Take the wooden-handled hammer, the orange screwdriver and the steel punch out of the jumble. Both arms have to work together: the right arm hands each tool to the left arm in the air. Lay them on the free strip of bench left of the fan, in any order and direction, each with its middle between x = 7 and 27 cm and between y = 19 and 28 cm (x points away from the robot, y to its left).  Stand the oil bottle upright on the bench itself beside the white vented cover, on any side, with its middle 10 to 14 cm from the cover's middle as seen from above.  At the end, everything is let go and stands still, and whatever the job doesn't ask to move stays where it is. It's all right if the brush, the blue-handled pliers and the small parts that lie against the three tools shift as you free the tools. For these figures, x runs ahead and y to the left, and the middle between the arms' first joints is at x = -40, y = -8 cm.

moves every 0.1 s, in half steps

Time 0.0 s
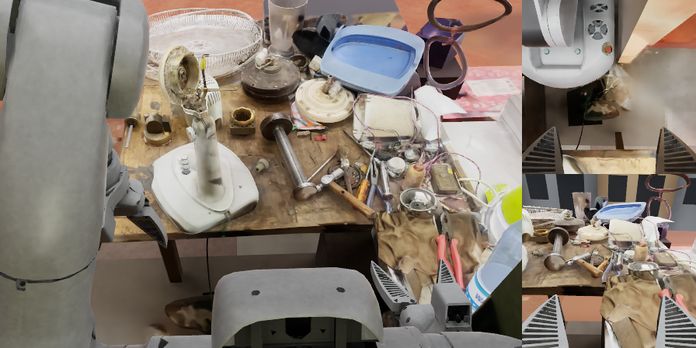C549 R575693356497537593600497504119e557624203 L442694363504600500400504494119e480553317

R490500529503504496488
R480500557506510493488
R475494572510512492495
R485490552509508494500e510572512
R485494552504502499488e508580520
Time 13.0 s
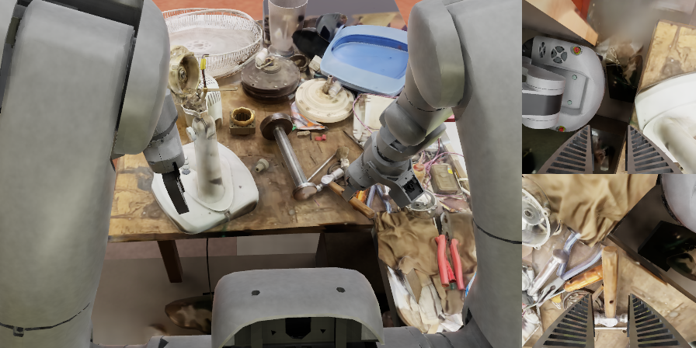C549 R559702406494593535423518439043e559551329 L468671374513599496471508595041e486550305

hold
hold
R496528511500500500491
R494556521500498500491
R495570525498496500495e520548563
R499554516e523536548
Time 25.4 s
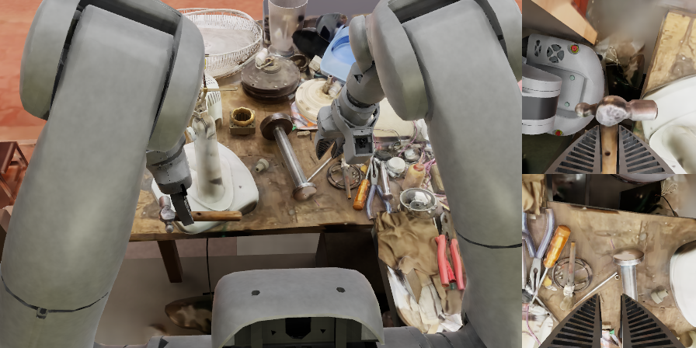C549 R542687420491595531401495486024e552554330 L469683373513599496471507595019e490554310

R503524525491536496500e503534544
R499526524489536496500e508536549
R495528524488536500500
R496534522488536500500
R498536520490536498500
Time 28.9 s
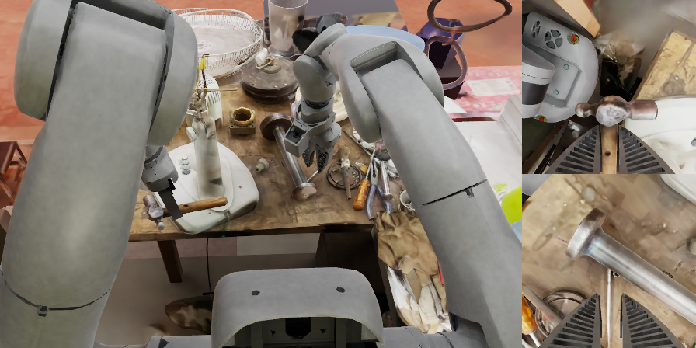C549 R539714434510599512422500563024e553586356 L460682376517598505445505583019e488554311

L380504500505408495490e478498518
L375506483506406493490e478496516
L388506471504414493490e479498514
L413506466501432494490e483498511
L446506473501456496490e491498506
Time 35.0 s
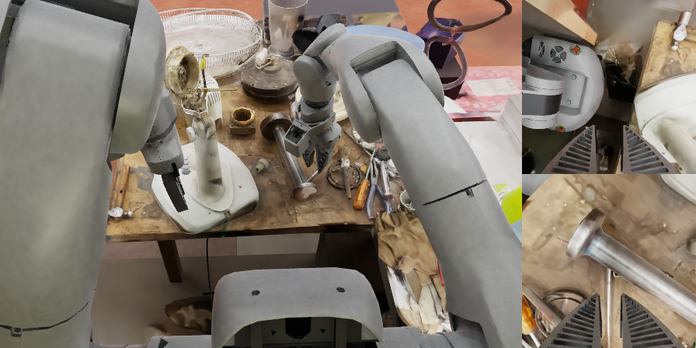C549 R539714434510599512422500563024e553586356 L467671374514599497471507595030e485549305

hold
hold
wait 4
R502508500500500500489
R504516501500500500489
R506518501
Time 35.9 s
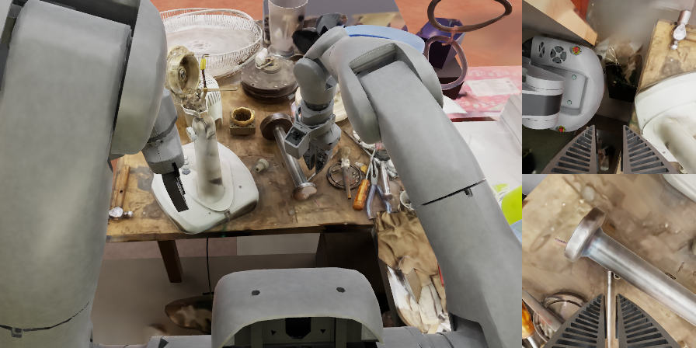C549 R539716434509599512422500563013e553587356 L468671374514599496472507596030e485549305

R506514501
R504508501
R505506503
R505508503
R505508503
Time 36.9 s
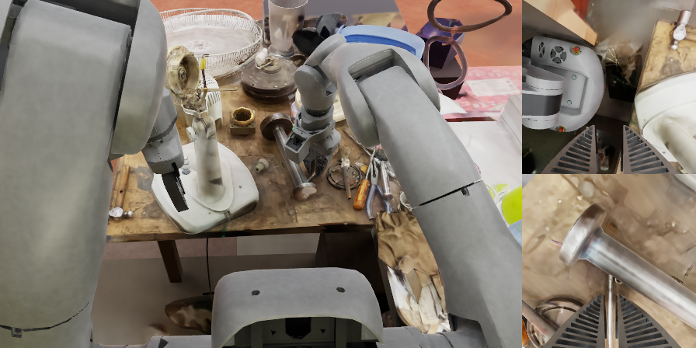C549 R539720434509599512422500563013e553589357 L468671374514599497472507596030e485549305

R504498503
R504498503
R504498503
R504498503
R504498503
R504498503
R504498503
R504498503
R504496503
R504496503500500500487
R504498503500500500487
R504498503
hold
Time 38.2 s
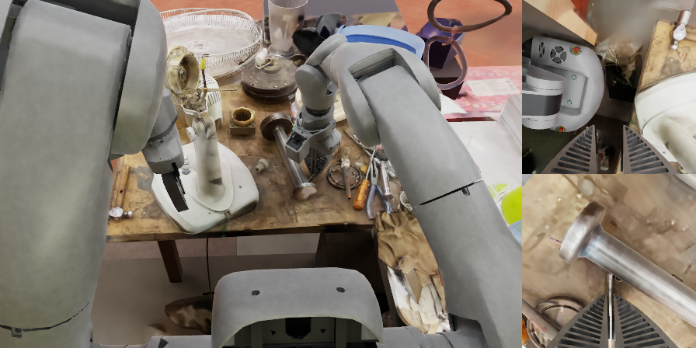C549 R540720435509599512422500563004e554589357 L468671374514599496472507596030e485549305

hold
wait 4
R498496500500484500497
R498494500500466500497
R498450500502462500497
R500408500504466499497
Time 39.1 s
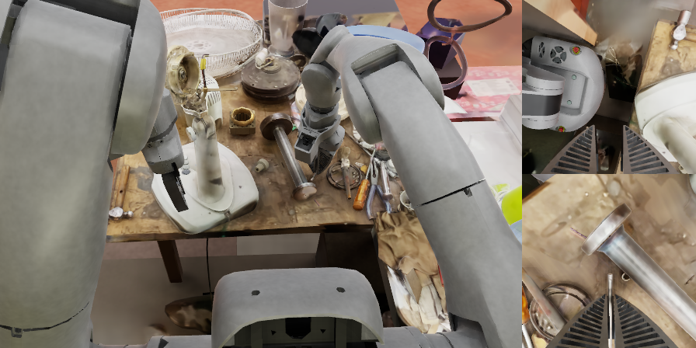C549 R541714434508599514411501545004e553585355 L468671374514599496472507596030e485549305

R507402497509466498497
R510414492513464498497
R509432484512464500497
R510442480510464500497e498434451
R509456475510464502497e513440456
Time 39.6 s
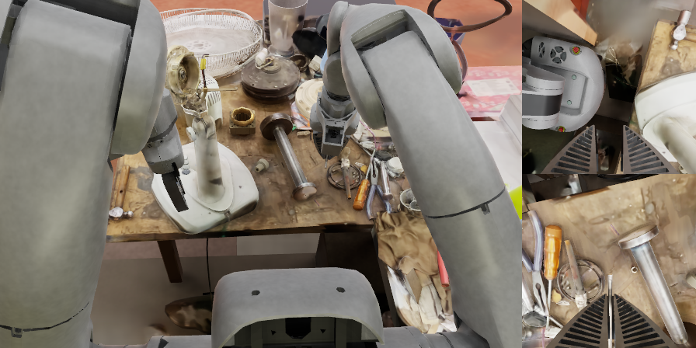C549 R545698429503597524401500512004e550568344 L468671374514599496472507596030e485549305

R504462478511464506497
R506470473509464506497
R500476469507464506497
R499482467505464505497e537462471
R497486467505464507497e544466474
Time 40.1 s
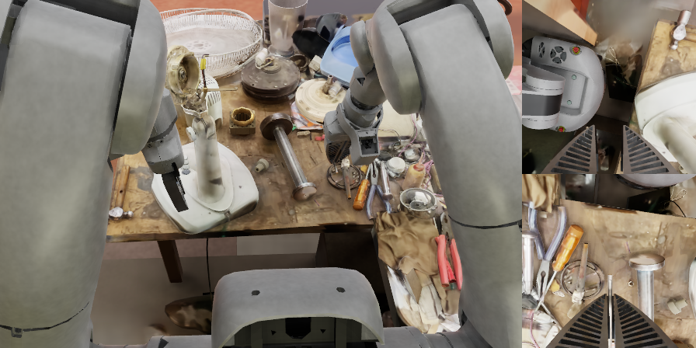C549 R547693421491596527402497478004e555557335 L468671374514599496472507596030e485549305

R494488468504464509497
R493492466503462507497
R489496463503462507497
R489496463503464507497
R489498463501464506497
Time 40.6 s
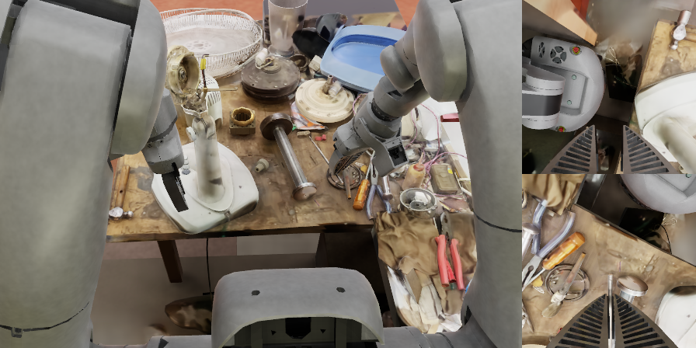C549 R547693413479595524414494449004e562553331 L468671374514599496472507596030e485549305

R489500465501462506497
R487502465501462504497
R482504466501462504497
R481506465501462504497
R479508465501462504497
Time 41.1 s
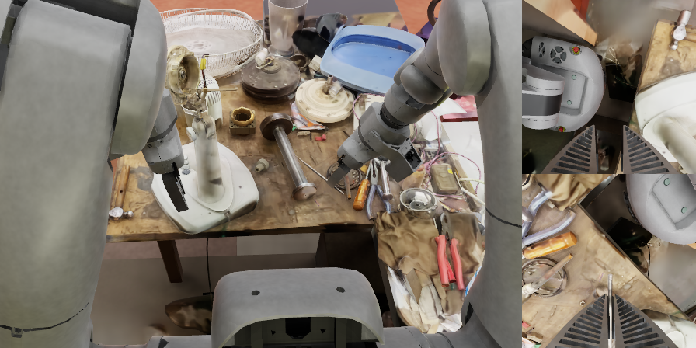C549 R544694404470594516437493423004e566552331 L468671374514599496472507596030e485549305

R475512462499462504497
R473514464500462502497
R468516465502464502497
R465518462501462504497
R457522463501462504497
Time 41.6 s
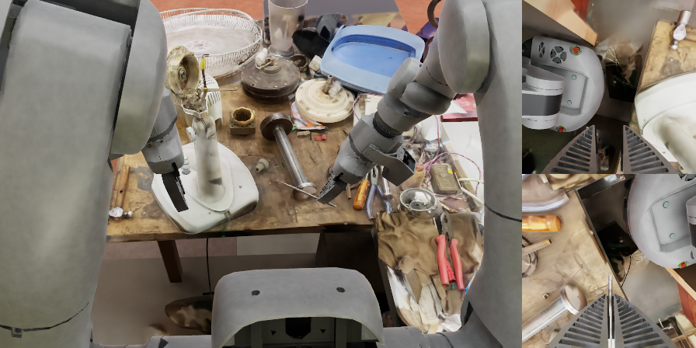C549 R538698395465593505470493405004e567554333 L468671374514599496472507596030e485549305

R448524463501462506497
R440526463500462508497
R435528466500464508497e474524525
R453520478501478506497e472518517
R451514478501480506497
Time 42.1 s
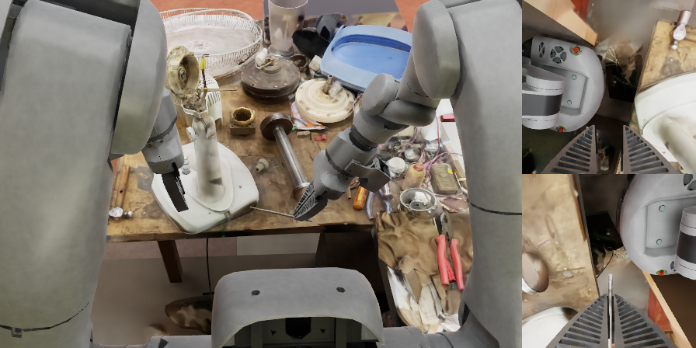C549 R525703388460591495497493400004e564559338 L468671374514599496472507596030e485549305

R440512475500478510497
R431510476500476512497
R431502478500480512497
R427492479499482514497
R425488479497482516497
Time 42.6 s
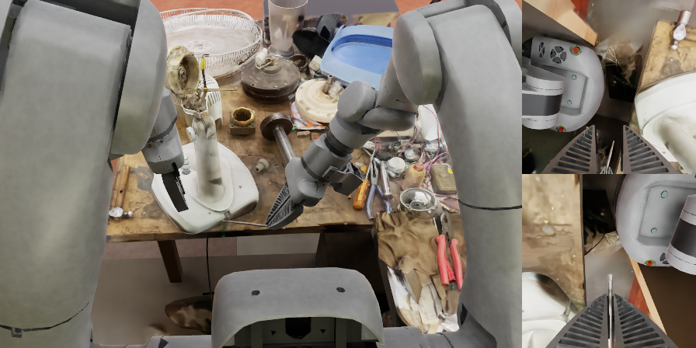C549 R509704383452587487516494401004e561562342 L468671374514599496472507596030e485549305

R450492486498490510497
R453484488498492510497
R438472485497490514497
R434470484497490516497
R455482489498492510497
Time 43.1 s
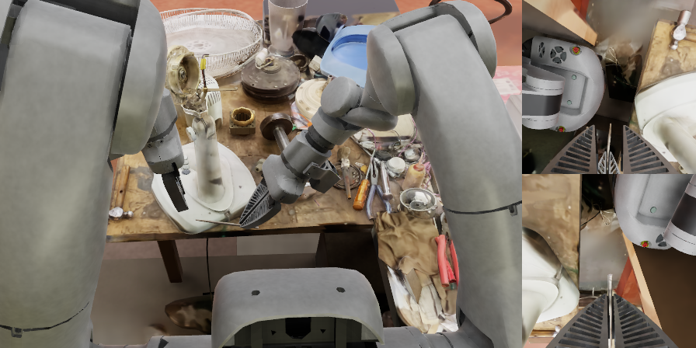C549 R497699380445582482524494403004e555565343 L468671374514599496472507596030e485549305

R440468486497492514497
R414446482496490522497
R442464486497490514497
R481490492
R495498497
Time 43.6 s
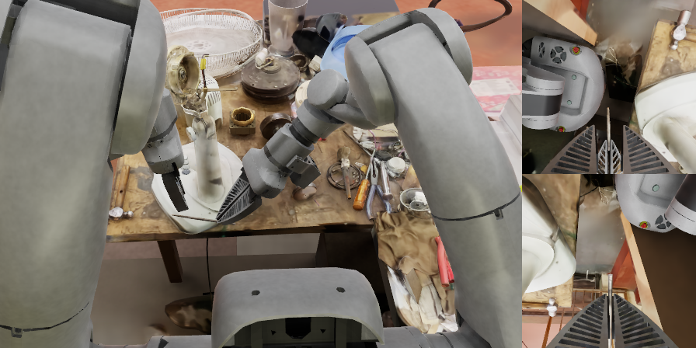C549 R485693378439576476530495405004e550566342 L468671374514599496472507596030e485549305

R494496499
R494496499
R494496499
R496498499
hold
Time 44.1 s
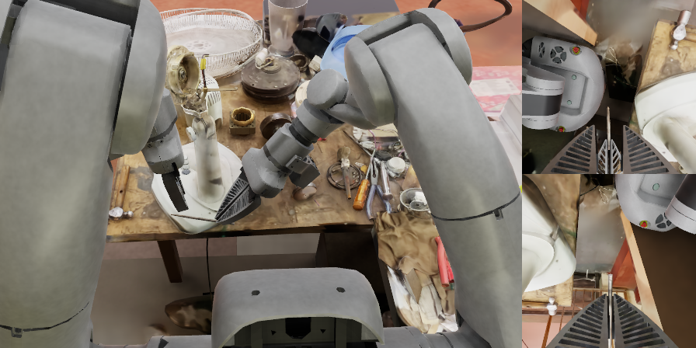C549 R485692377439576476530495405004e550566342 L468671374514599496472507596030e485549305

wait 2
L504526499e508510512
L511576498e522528533
L511590496e525534538
L506554491e514520523
L501516496
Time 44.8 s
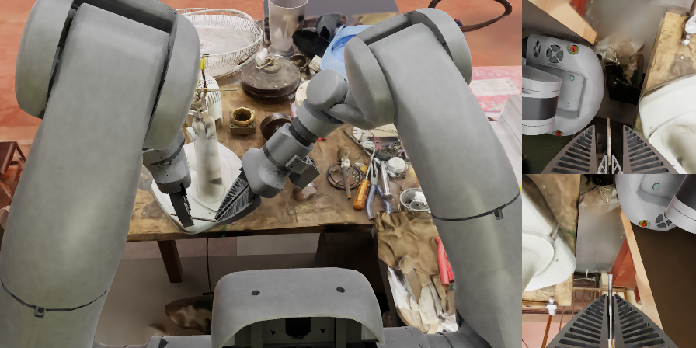C549 R485692377439575476530495405004e550566342 L469683373513599496472507596030e489554310

hold
hold
hold
L502502500500498500471
L502502500500498500471
L500502500500500500490
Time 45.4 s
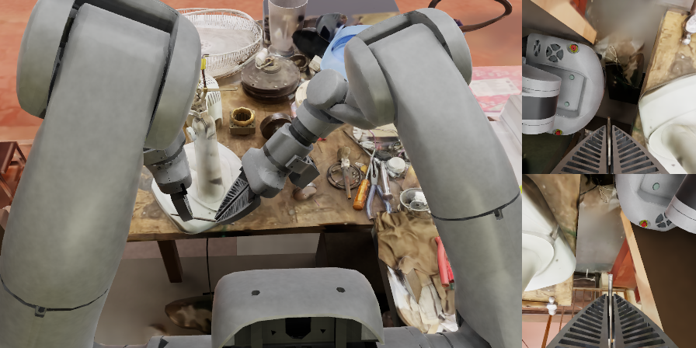C549 R485692377439575476530495405004e550566343 L469683373514599497472507596004e489554310

hold
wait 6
R500500500500500500520
R500500500500500500520
R500500500500500500515
hold
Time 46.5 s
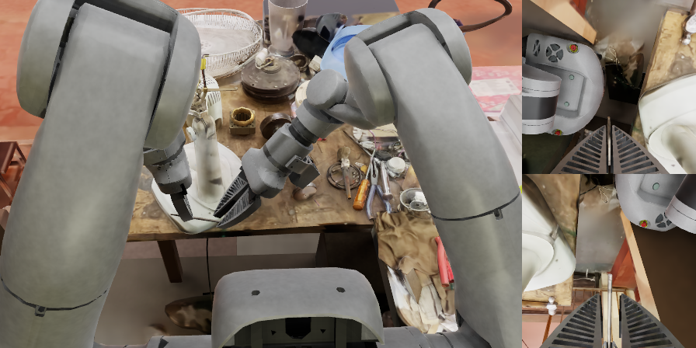C549 R485692377439575476530495405022e550565342 L469683373514599497472507596004e489554310

hold
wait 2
R536472512502510490500
R572444525504518482500
R581448531504524482506
R576464530505528487506e546448454
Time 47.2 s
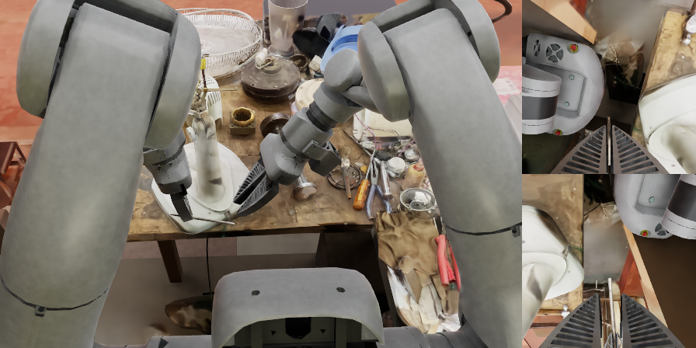C549 R496685381444581484518494402025e552557334 L469683373514599497472507596004e489554310

R565476521502526488500e554458464
R565480523502530490500
R571488523500532490500
R558494518499526494500e538478475
R555496519501528494505e544480476
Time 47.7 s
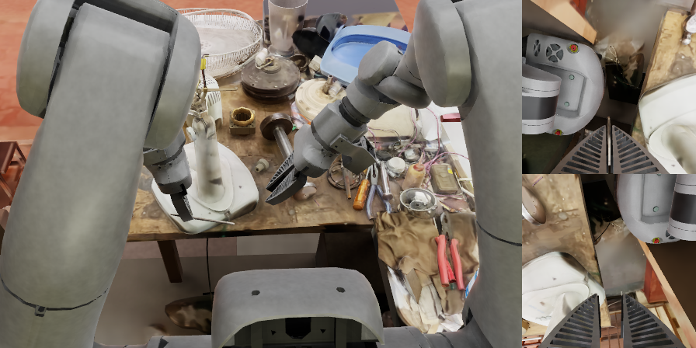C549 R511681386448585498493494400028e560549326 L469683373514599497472507596004e489554310

R565498519500534492505
R550498514499524494500
R551500519499526494500e522488482
R565502523499536494500e525486479
R546500514499524496500
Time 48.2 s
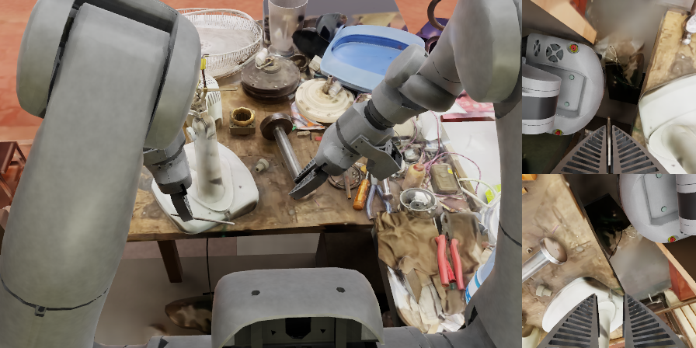C549 R524681391454588510468494405031e566546321 L469683373514599497472507596004e489554310

R546500514499524496505
R561502523499536494505
R571506525497542493505
R569506522495540493500e511494488
R565508519495540493500e508496489
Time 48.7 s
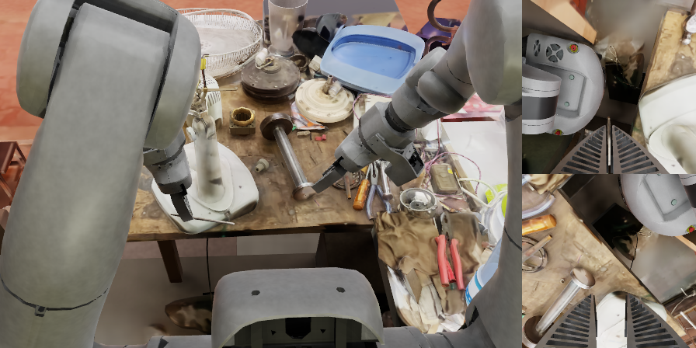C549 R538682396462590521441494420036e566544318 L469683373514599497472507596004e489554310

R559508520497540493500
R554510517497540493500
R554512515495540493500
R549514512495540495500
R544514513495540495500e501502504
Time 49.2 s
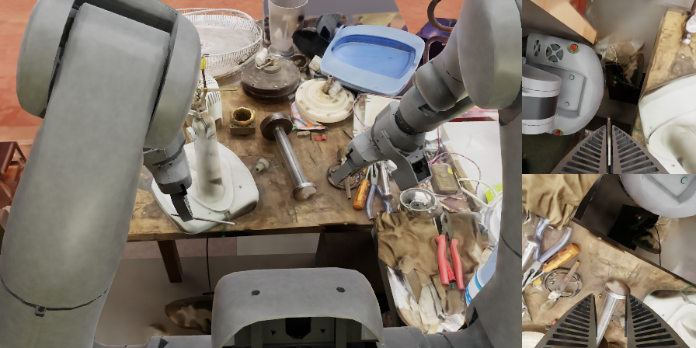C549 R549684401473592529418494443037e564544317 L469683373514599497472507596004e489554310

R539518508495540493500e503502507
R535518507495540495500
R532520504493540494500
R530522504493538494500
R526526501493538494500e496510518
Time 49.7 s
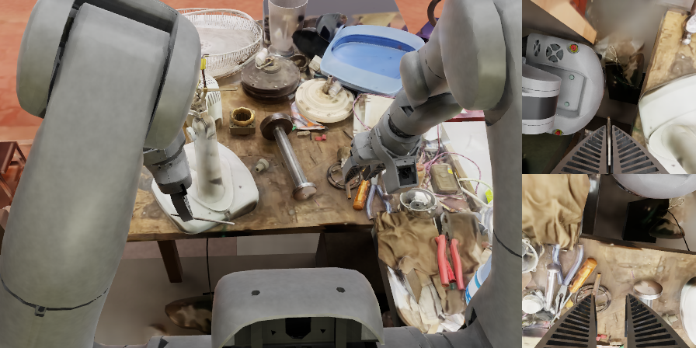C549 R557689404490594532402496480037e562546320 L469683373514599497472507596004e489554310

R525526499493538494500e498510520
R521528498493538496500
R520532500495538497500
R520538500495538495500
R518538500493536494500
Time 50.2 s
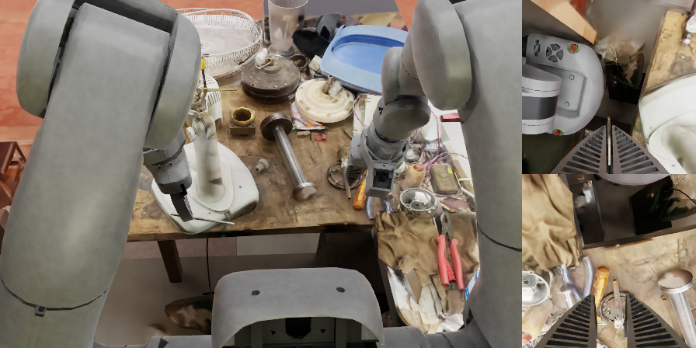C549 R561696406503595530401498516037e559549325 L469683373514599497472507596004e489554310

R513528498495522497500
R509524498496514499500
R510522500498514500500
R512520502498512498500
R512516502498510498500
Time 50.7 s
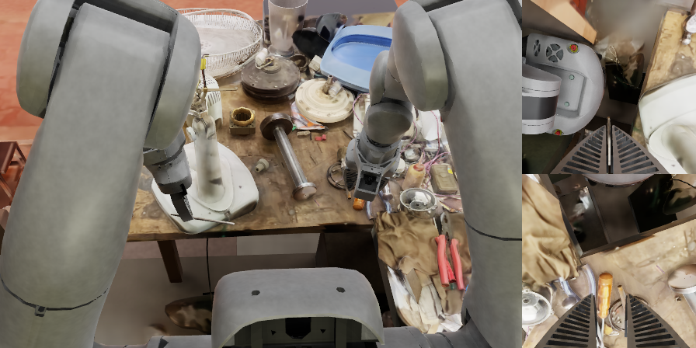C549 R562701406507596527404499529037e557553330 L469683373514599497472507596004e489554310

R510514502498508498500
R510512500498508498500
R510512500498508498500
R510510502498506498500
R510510502500506498500
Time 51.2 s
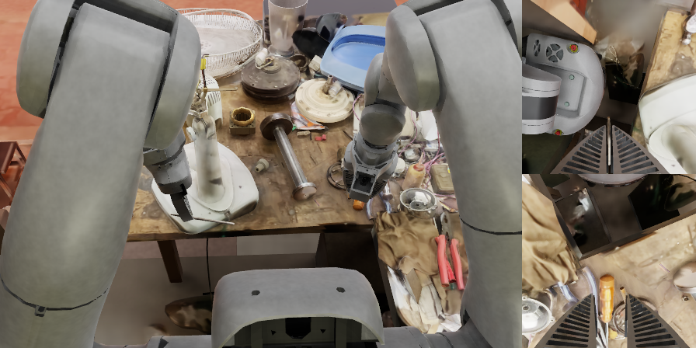C549 R562704407509596526406500534037e556555332 L469683373514599497472507596004e489554310

R508508500
R509504496
R507502495
R507502495
R507502495
R507502495
R505502497
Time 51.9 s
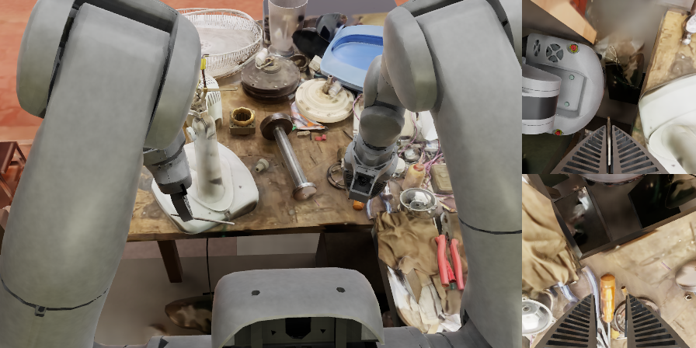C549 R563704407510596526407500536037e556555333 L469683373514599497472507596004e489554310

R504500499
hold
hold
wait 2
L491500502500492500497e500500502
L465500509502468498497e495500505
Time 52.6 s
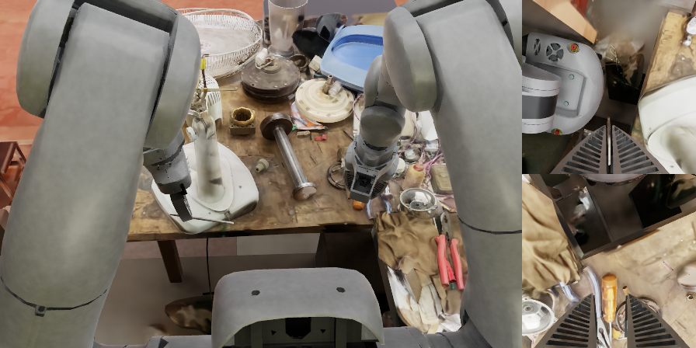C549 R563704407510596526407500536037e556555333 L468683374514599498467507594004e489554311

L427500516507440495497e487500512
L398500512507420493497e482498517
L382502498506410493497e480498518
L378502485506408493497e478498518
L391502476506414493497e481498514
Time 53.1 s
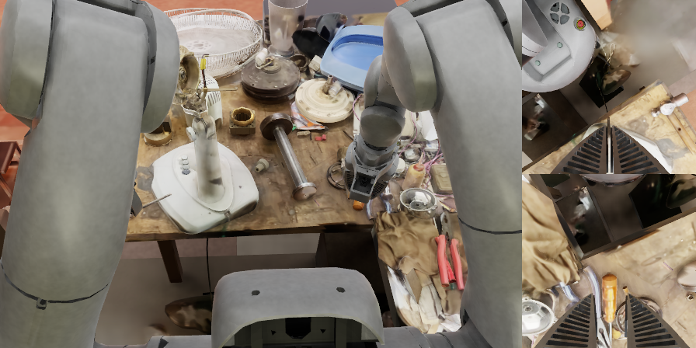C549 R563704407510596526407500536037e556555333 L441683376515597517412505547004e484553314

L416502473504430493497e483498511
L448502477501458496497e490500508
L480502488500484498497e495500503
L496500497
hold
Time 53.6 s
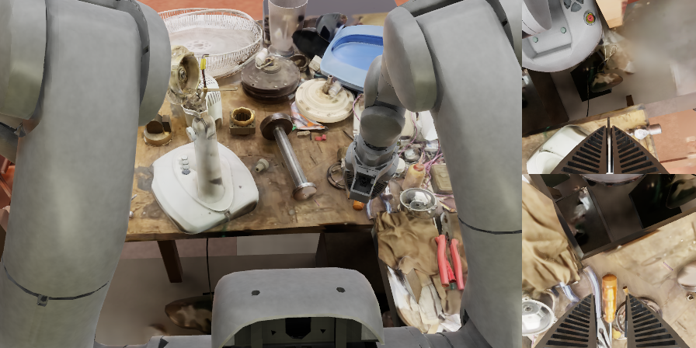C549 R563704407510596526407500536037e556555333 L432683372513597521403508523004e482553315

L499498504
L499498504
L499498504
L497498504
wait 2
L503508517502500500497e498504508
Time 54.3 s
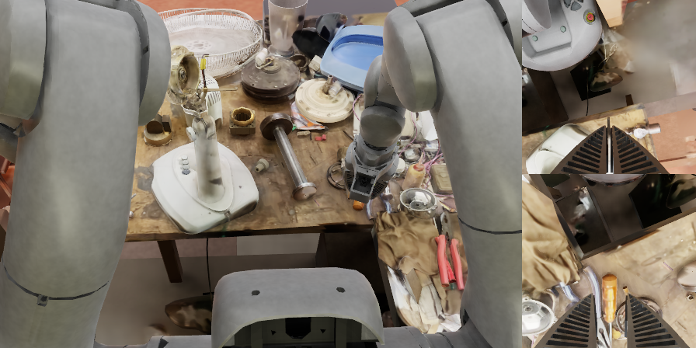C549 R563704407510596526407500536037e556555333 L431683372513597522403508522004e482554317

L510526553510498500497e493514525
L519550598519498498497e486526548
L520570631525494497497e478540569
L514584644529486498497e474552578
L498588638529480500497e471560580
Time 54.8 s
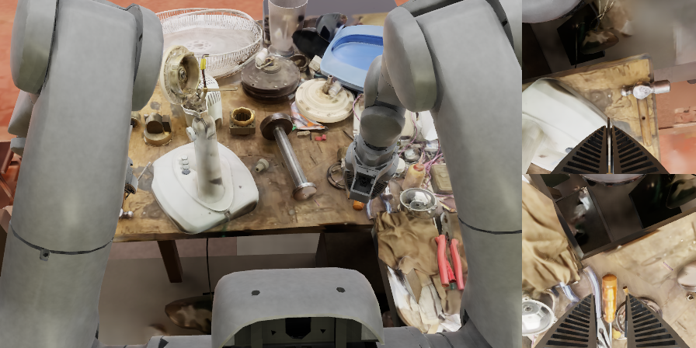C549 R563704407510596526407500536037e556555333 L434697403510589544401504515004e478562329

L482586619526474501497e472564576
L467580591522472502497e475562564
L462566558516474503497e480554549
L472544529510484502497e488534530
L490520508504494501497e493516513
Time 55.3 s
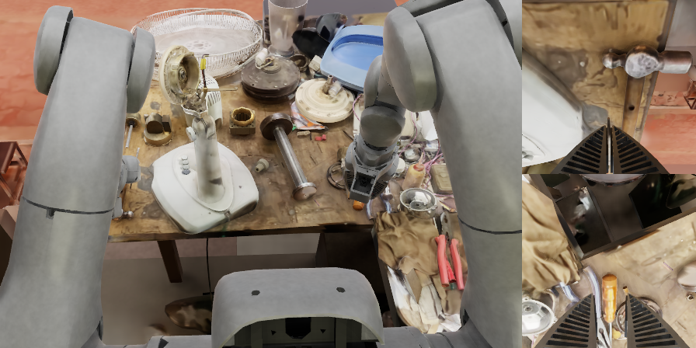C549 R563704407510596526407500536037e556555333 L427711421498581559400501495004e473574342

L500506502
hold
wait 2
L504512503
L505524507
L504530509
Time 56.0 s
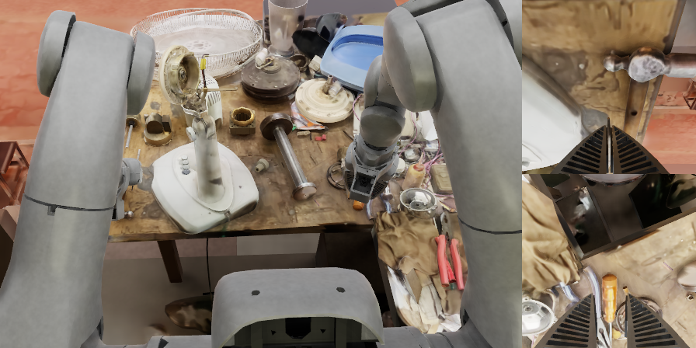C549 R563704407510596526407500536037e556555333 L427713422498581559400501495004e473575343

L503526507e475508511
L502520502e472500509
L500514502
L502508500500500500514
L504504501500502500507
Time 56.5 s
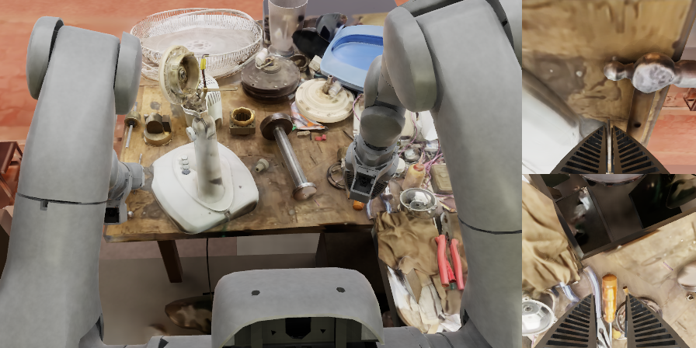C549 R563704407510596526407500536037e556555333 L427718422497581559400501494005e469577345

L502500500500502500505
hold
hold
hold
L503472495493514503500
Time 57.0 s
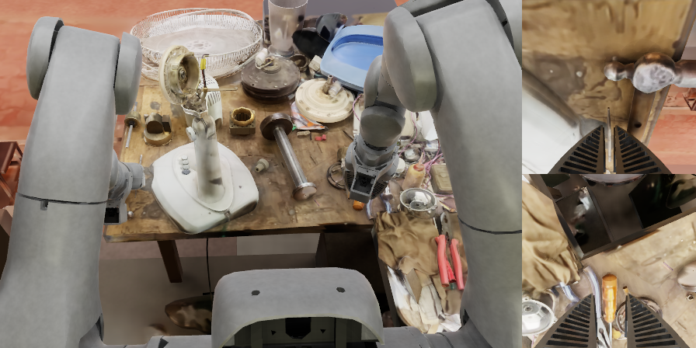C549 R563704407510596526407500536037e556555333 L428717422499581558400501497011e469576344

L502444488489526506500
L520438473489532506500
L537448459489534506500e504448460
L543454450486536507520e501444455
L540450453488534508520
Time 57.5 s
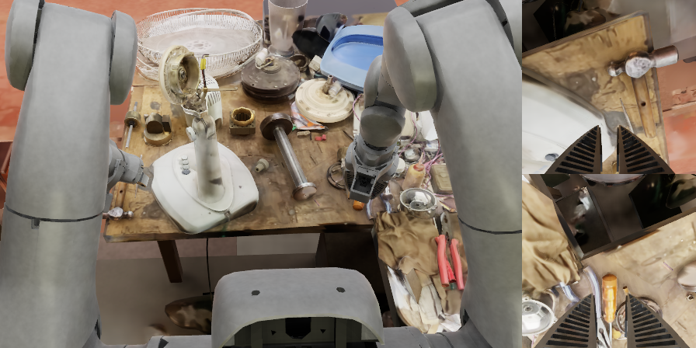C549 R563704407510596526407500536037e556555333 L435705413510588547404496528024e471566336

L541450451488534508511
L539452449486536507500e508454453
L539452449486536507500e498452451
L540448455489534506500
L540448455488534508500
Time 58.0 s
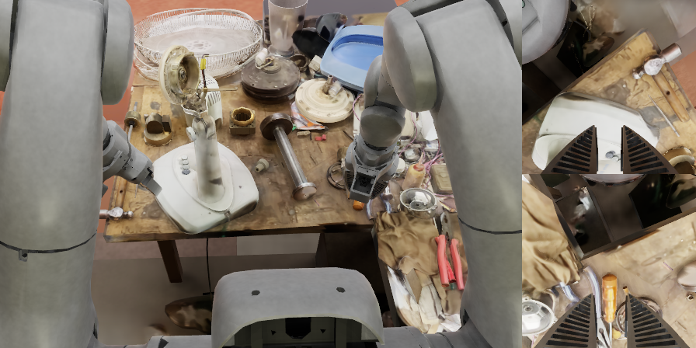C549 R563704407510596526407500536037e556555333 L446694399518593531419496558029e475557325

L540450453488534508500e508466451
L538450453488536508500e500464449
L538448455488534508500
L540450455488534508500
L538452453488536508500e503476456
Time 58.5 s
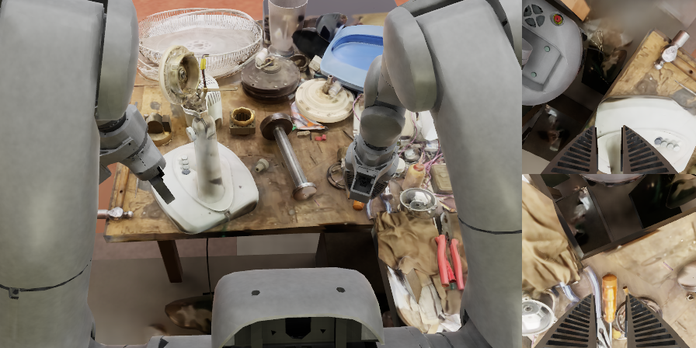C549 R563704407510596526407500536037e556555333 L457682386519597513443500582029e479551314

L538452453488536508500e495474456
L538448455488534508500
L538450455488534508500
L538452455488534508500e551510470
L523472476493522505500
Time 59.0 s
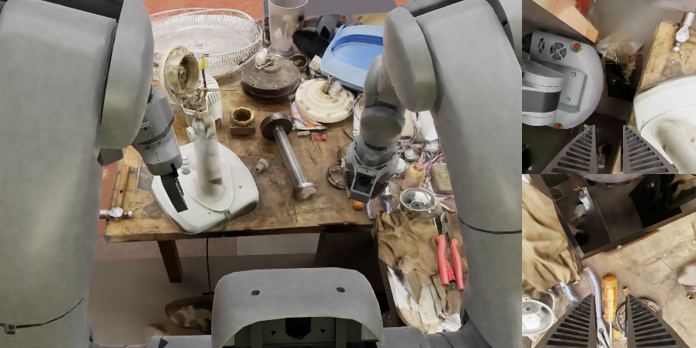C549 R563704407510596526407500536037e556555333 L467671374515599497470507595029e484549305

L505490497499508504500
hold
hold
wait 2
R503530505500500500492
R506560511500500500492
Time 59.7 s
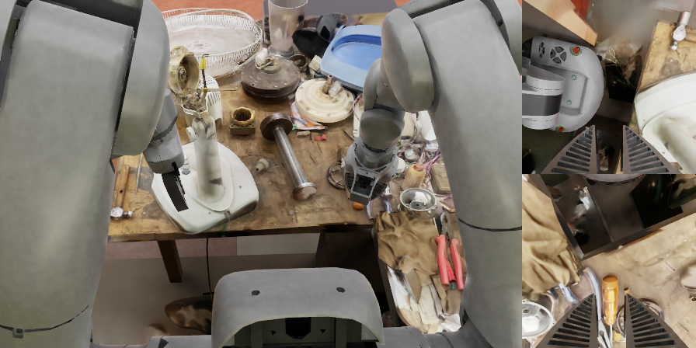C549 R564706407510596526407500536033e556556334 L467670374513599497471507596029e486549305

R506572511
R502552509e517532536
R501534506e520520524
R497518504
R498510502
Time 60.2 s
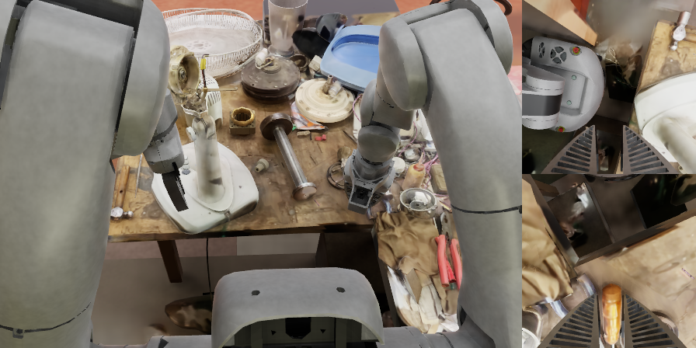C549 R565717409510596526407500537028e558563342 L468670374513599497471507596029e486549304

R498506502500500500471
R498504500500500500471
R498502500500500500481
R498502500500500500481
R498502500500500500481
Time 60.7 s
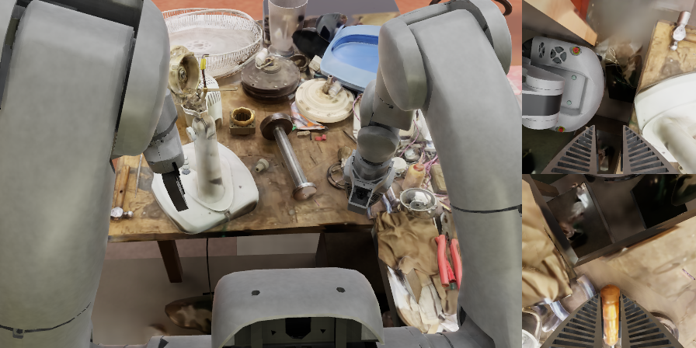C549 R565717409510596526407500537020e558563341 L468670374513599497471507596029e486549304

R489488475495498503490
R479474451491496504490
R474468446491494504490
R480474459493494503490
R482450470498482502490
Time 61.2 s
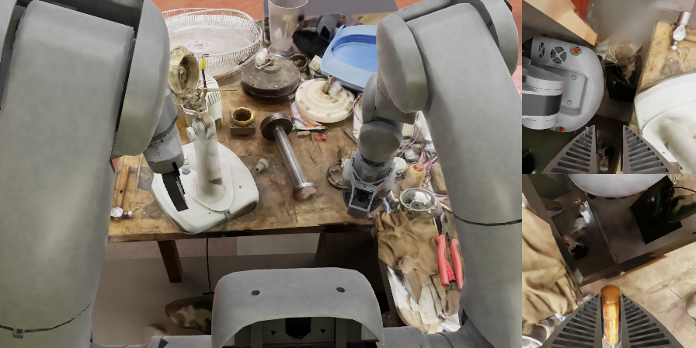C549 R561712400507598520405500532020e555558336 L468670374513599497471507596029e486549304

R481424474500468500490
R489444485502478500490
R495478497502494500490
R498496498
hold
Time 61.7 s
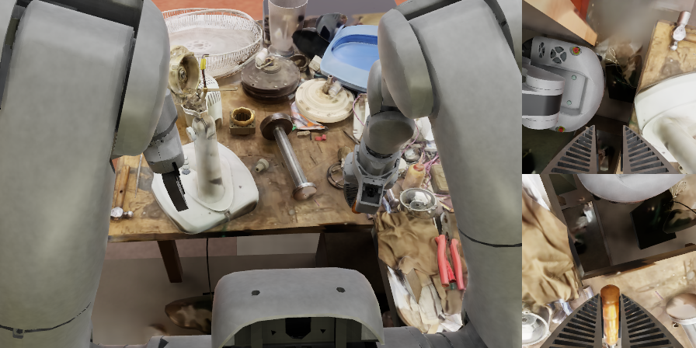C549 R559703397504598521402500521020e553552328 L468670374513599497471507596029e486549304

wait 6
R496482501502484500490
R495466505506466501490
R493464507507462504490
R492470509507462504490
R493478507505462503490
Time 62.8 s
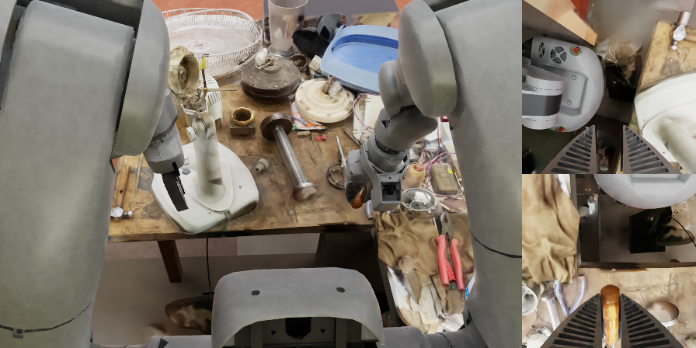C549 R557697397496597525400498490020e557549324 L468670374513599497471507596029e486549304

R493482507505462503490
R491488506505462505490e554490497
R491490504503462505490e557494499
R483492503503464507490
R485494503503464505490
